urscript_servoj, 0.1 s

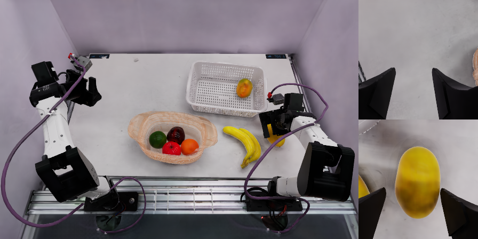R joints -10 76 41 -27 -5 -20, 276 -353 55, 48 -1 -88, 18 -98 11, 82. L joints 26 77 74 -45 38 35, 340 369 240, 74 -34 -59, -41 -91 0, 59. Camera -204 30 933, 52 2 -85, 0 -100 -2
servoj([-0.1747, 1.3217, 0.7153, -0.4640, -0.0815, -0.3526]) # right
rq_move(5) # right
servoj([0.4488, 1.3488, 1.2948, -0.7904, 0.6717, 0.6030]) # left
rq_move(77) # left

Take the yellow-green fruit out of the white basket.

servoj([-0.1317, 1.2959, 0.9608, -0.7357, -0.0815, -0.2941]) # right
rq_move(1) # right
rq_move(76) # left
